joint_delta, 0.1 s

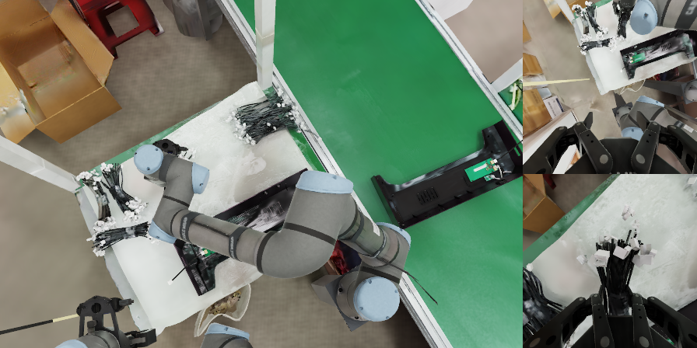R joints -49 -126 -84 -60 90 78, 611 80 59, 0 0 -100, -60 -80 0, 45. L joints -50 -53 -102 -115 90 60, 241 296 419, 0 0 -100, -34 -94 0, 87. Camera 216 -30 1421, 20 -11 -97, -49 -87 0

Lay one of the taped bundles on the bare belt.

R483541532426500475460 L500500500500500500501
